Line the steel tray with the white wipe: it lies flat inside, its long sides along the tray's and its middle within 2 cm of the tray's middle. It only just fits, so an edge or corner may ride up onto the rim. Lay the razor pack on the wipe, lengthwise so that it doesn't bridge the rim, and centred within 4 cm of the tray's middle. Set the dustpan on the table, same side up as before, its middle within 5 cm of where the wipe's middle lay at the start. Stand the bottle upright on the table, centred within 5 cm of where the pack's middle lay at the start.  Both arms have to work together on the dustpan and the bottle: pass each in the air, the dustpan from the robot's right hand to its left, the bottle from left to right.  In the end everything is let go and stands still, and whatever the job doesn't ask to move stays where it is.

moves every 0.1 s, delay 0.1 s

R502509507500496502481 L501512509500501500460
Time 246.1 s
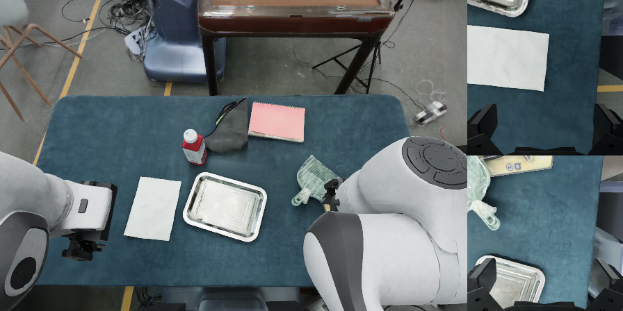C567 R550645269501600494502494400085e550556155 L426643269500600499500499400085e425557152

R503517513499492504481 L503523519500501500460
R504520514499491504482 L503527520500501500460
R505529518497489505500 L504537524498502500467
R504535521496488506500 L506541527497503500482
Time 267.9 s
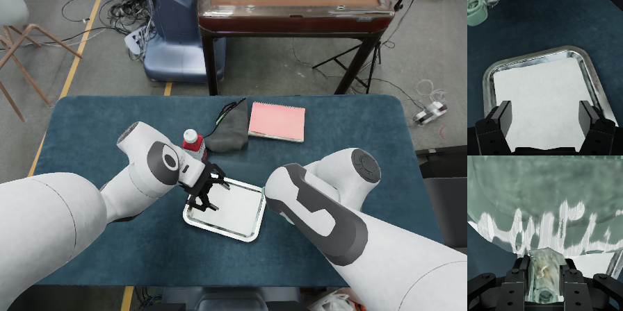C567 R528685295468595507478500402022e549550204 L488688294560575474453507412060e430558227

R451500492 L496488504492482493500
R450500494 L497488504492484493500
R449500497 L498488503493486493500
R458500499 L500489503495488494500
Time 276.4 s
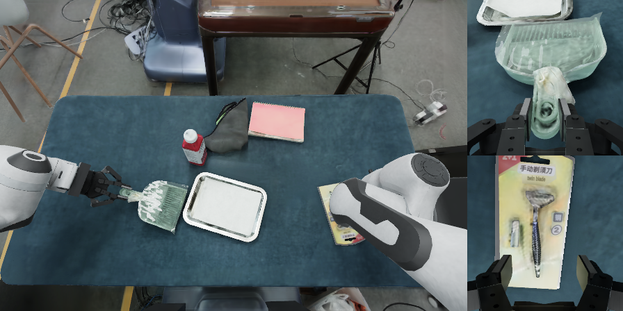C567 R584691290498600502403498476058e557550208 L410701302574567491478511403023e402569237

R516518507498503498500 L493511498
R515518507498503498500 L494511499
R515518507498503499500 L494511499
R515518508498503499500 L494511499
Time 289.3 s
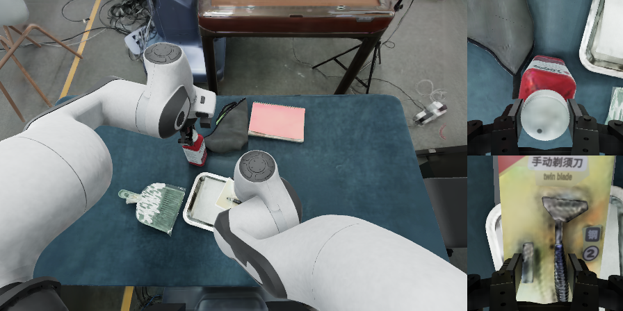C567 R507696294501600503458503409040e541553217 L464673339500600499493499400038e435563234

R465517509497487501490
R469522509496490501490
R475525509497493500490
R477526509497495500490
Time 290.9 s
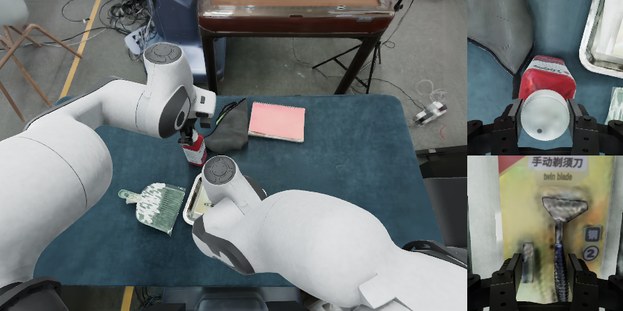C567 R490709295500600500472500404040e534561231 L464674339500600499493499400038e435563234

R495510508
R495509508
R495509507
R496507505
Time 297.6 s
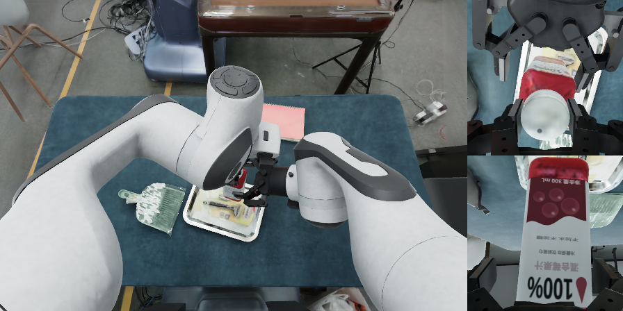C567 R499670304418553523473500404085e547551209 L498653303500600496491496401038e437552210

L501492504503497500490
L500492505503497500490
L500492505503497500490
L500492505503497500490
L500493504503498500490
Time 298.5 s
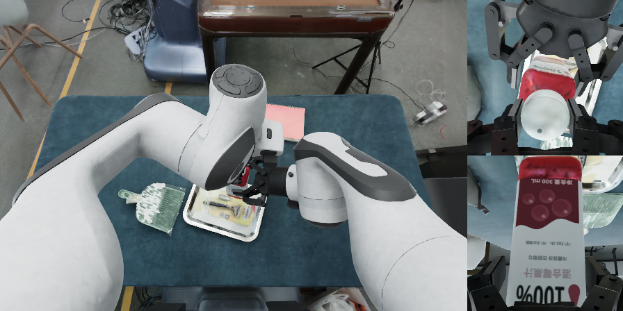C567 R499670304418553523473500404062e547551209 L499652305501600498493498400038e437552209

R500501501500500500460 L495499499
R500501501500500500460 L496500499
R500501501500500500460 L496500499
L496500499
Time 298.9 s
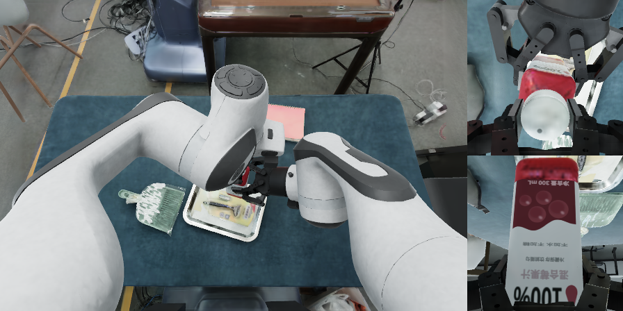C567 R499670304418553523473500404056e547551209 L499652305500600499493499400038e437552209

L496500499
L496500499
L497500499
L497500499
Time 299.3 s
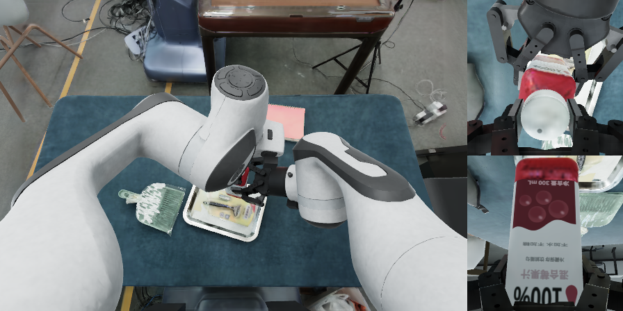C567 R498670304418553522473500404055e547551209 L499652304500600499493499400038e437552209

R502501501 L498500500
R502501501 L498500500
R502501501 L498500500
R502501501 L498500500
R502501501 L498500500
R502501501 L498500500
R502501501
R503501501 L498500500500500500532
R503501501 L499499500500500500532
R503501502 L499499500500500500532
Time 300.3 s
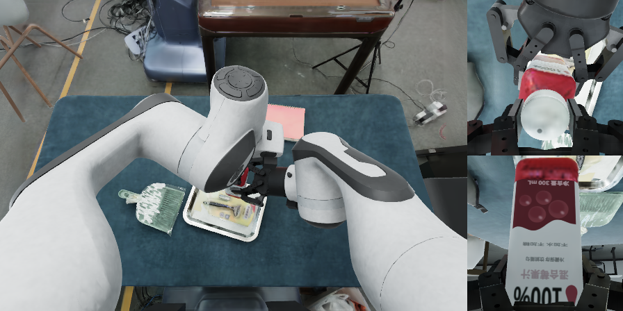C567 R498670304418553522473500404055e547551209 L498652304500600499493499400041e437552208

R502500501 L500500499499500499525
L499491498498500499513
R498498501 L498482498
R509499498 L487476499
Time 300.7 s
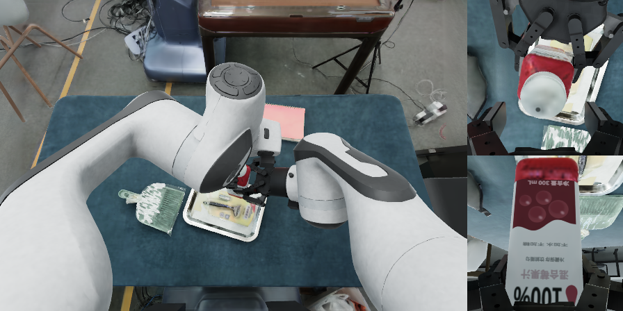C567 R500671304419554523472500404055e547551209 L496649304498600500494500400070e436551206

R521500495 L477472501
R525501493 L477477502498500497500
R535502489 L479484501498500497500
R540502486 L483493499498500496500
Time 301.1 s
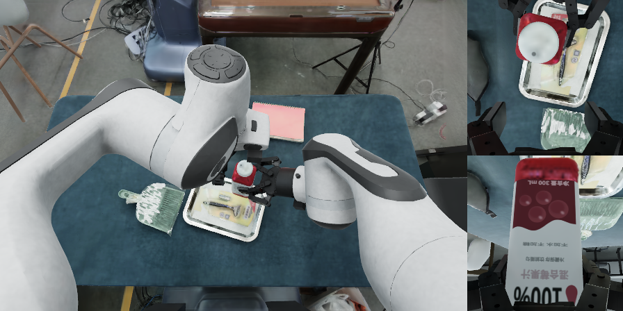C567 R505671304419553525471500404055e549551209 L488640305497600501493501400070e434550201

R544502484 L486498498497500496500
R546502483 L494502497497500496500
R546501483 L501503497497500496500
R544501483 L507504497497500496500
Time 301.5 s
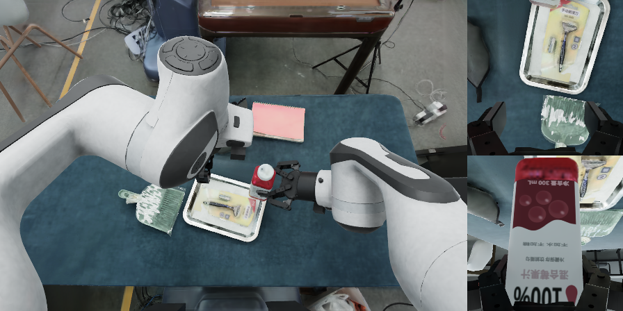C567 R519673302419553525471500404055e552551209 L481638305496600501493501400070e432549198

R544501483499497500490 L510504497497500495500
R543502483499497500490 L510504498497500495500
R543502483499497500490 L510504498497500495500
R543503484499497500490 L508503500498500497500
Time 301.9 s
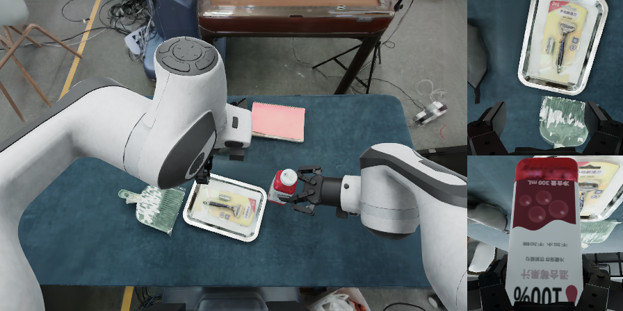C567 R533673299419553526470501405055e555551209 L482638304498600500493500400070e432549198

R544504485499497501490 L505503501
R544504486499496501490 L504503502
R545504489499496501490 L504503502
R546504491499496502490 L504503502
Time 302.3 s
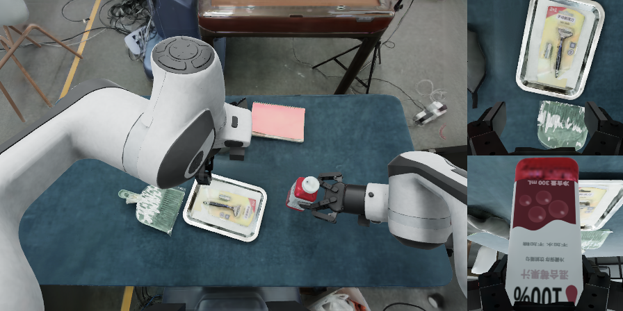C567 R547674294420554526470501405055e559551208 L482638303500600499494499400070e432549198

R546505492499496502490 L503503502
R547506491498496502490 L503502503
R547508491498496502490 L502500503
R547508491498496502490 L501499504
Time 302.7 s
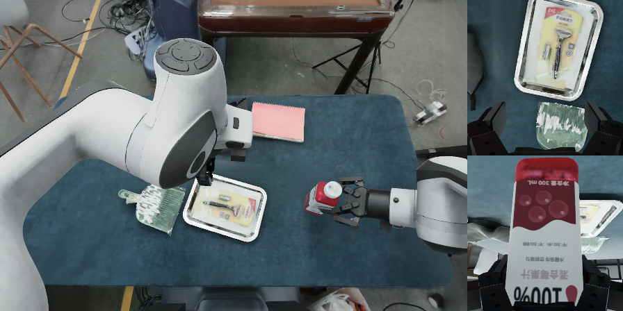C567 R562675291420554526470501405055e565552210 L483639303499600499493499400070e432549199

R546512491499496502490 L501498503
R545516491499496502490 L501498503
R540517492499496502490 L501498502
R534520493498496502490
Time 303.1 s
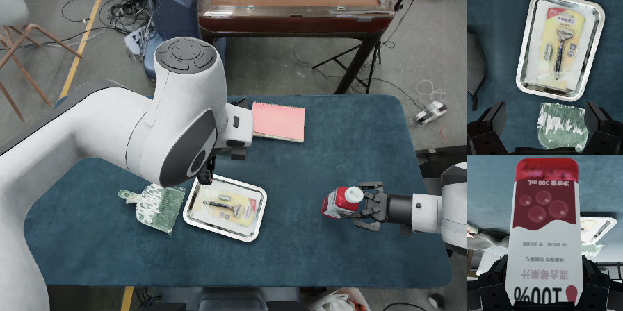C567 R576679289420554526470501405055e572555213 L483639304500600499493499400070e432549199

R527520495498496502490
R521518496498496501490
R514513497498495501490
R511511497499495501490
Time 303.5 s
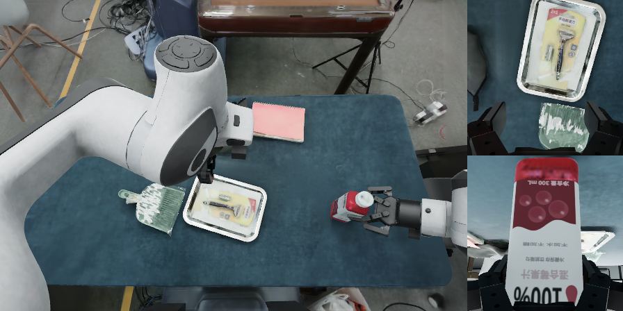C567 R584685287420554526469501405055e579558217 L483639304500600499493499400070e432549199

R509510497499496501490
R508509497499496501490
R508509497498496501490
R508509497498496501490
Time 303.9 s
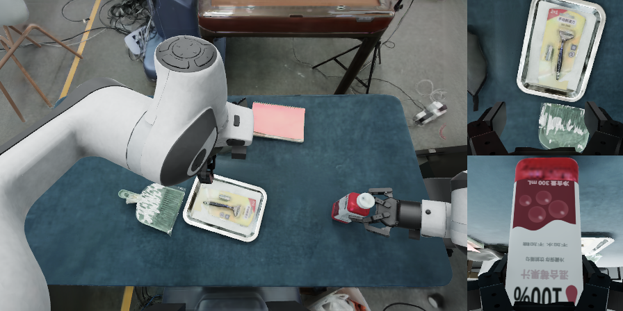C567 R586688287419553526470501405055e582560219 L483639304500600499493499400070e432549199

R508509497498496500490
R508510497499496500490
R507508497499496500490
R506506497499496500490
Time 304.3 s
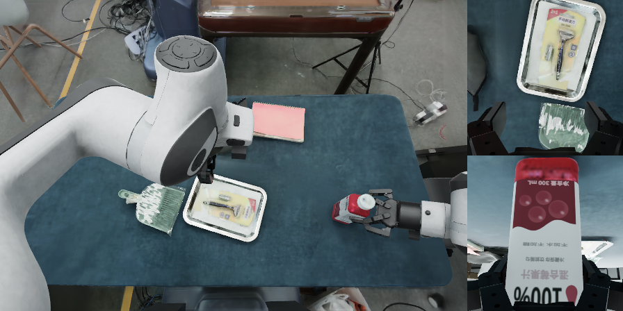C567 R587690287419553525470501405055e584562220 L483639304500600499493499400070e432549199

R505504498499496500490
R504502498498497500490
R503501498498497500490
R503501498498497500490
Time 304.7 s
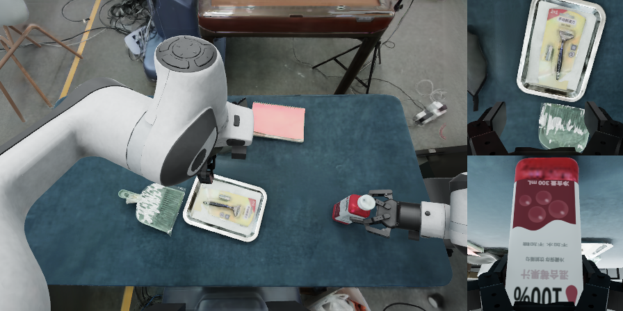C567 R588691287419553525471501404055e585563221 L483639304500600499493499400070e432549199

R503500499498497500490
hold
hold
hold
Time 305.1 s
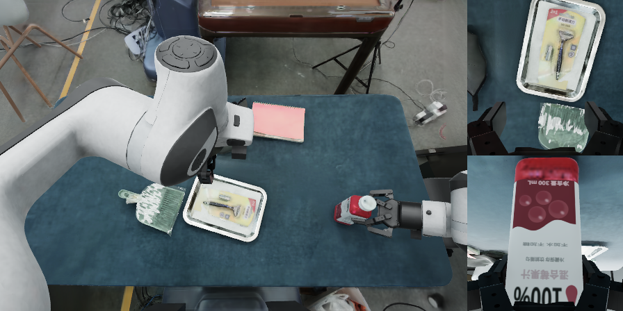C567 R589691286419554523473500404055e585563221 L483639304500600499493499400070e432549199

hold
hold
hold
hold
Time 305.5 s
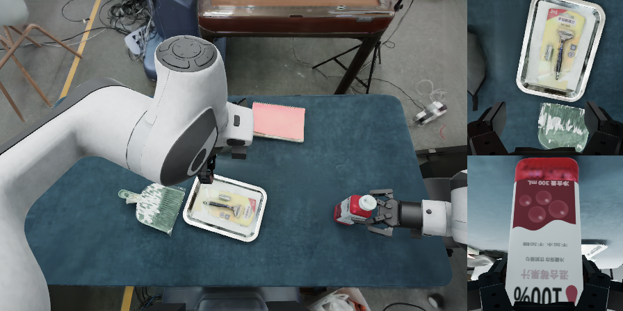C567 R589691286418553522474499404055e586563221 L483639304500600499493499400070e432549199

R499499500500500500530
R499499500501500500530
R499499500501500500530
R500500500500500499523
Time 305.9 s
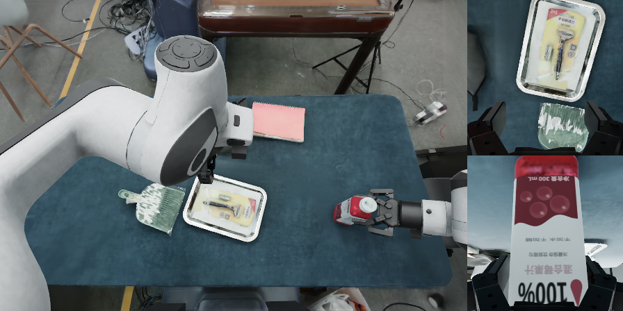C567 R589691286418553522474499404068e586563221 L483639304500600499493499400070e432549199

R510495496500501499511
R519489493
R532480489
R542473485
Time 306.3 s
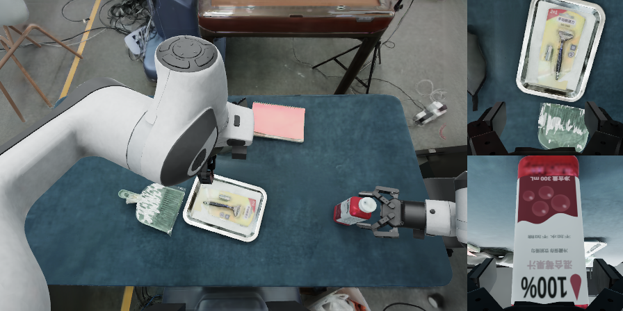C567 R591689286418553522474499404085e586563220 L484639304500600499493499400070e432549199

R542472486
R537475487
R522484492
R509492496
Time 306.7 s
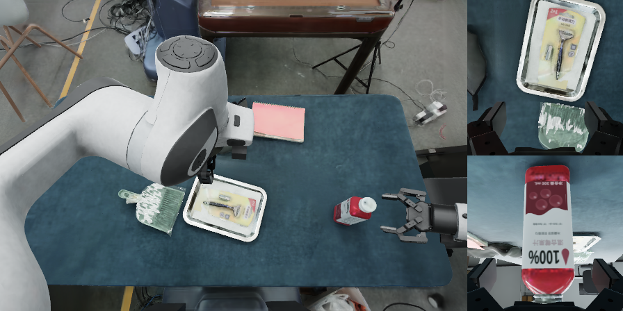C567 R604682282418552523472499404085e588563218 L483639304500600499493499400070e432549199

R500498499
R496500499
R496500499
R497500500
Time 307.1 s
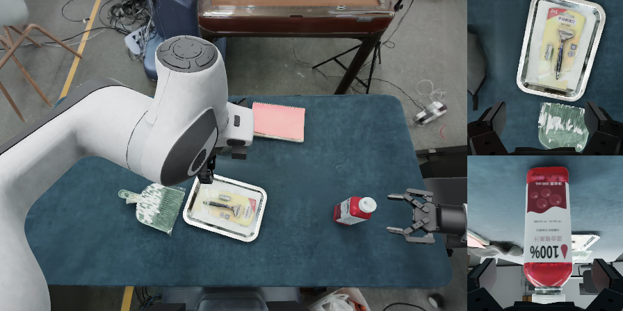C567 R606680282418553523473499404085e588563217 L483639304500600499493499400070e432549199

R498500499
hold
R500500498
hold
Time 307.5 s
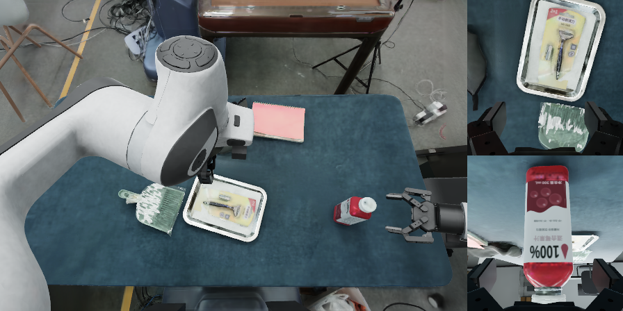C567 R605680282418553522473499404085e588563217 L483639304500600499493499400070e432549199

hold
hold
hold
hold
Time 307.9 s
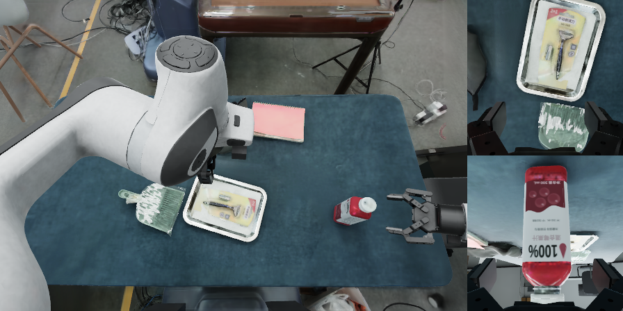C567 R605680282418553522473499404085e588563217 L483639304500600499493499400070e432549199

hold
hold
hold
hold
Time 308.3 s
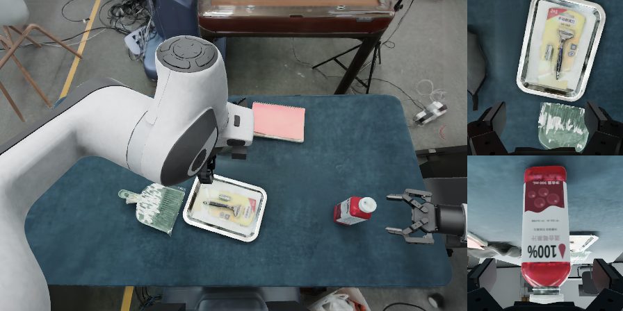C567 R605680282418553522473499404085e587562217 L483639304500600499493499400070e432549199

hold
hold
hold
hold
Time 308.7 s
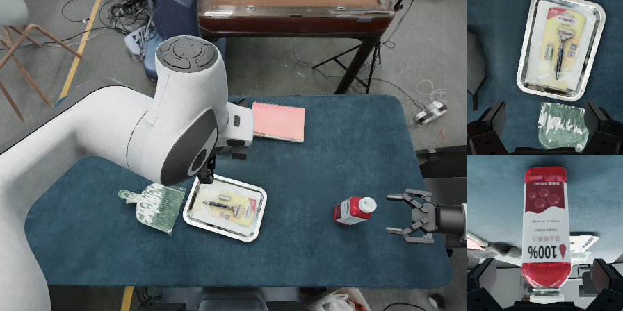C567 R605680282418553522473499404085e587562217 L483639304500600499493499400070e432549199

hold
hold
hold
hold
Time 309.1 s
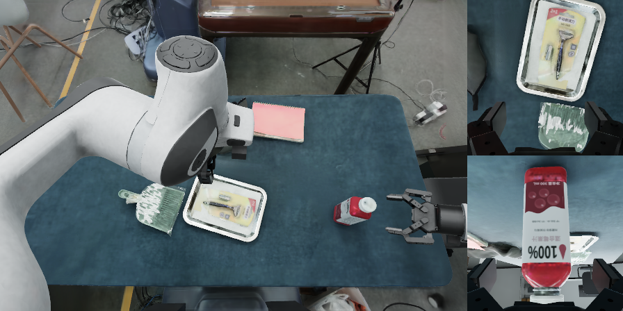C567 R605680282418553522473499404085e587562217 L483639304500600499493499400070e432549199

hold
hold
hold
hold
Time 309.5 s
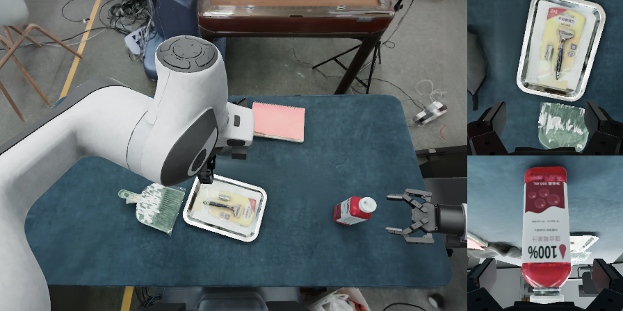C567 R605680282418553522473499404085e587562217 L483639304500600499493499400070e432549199

done
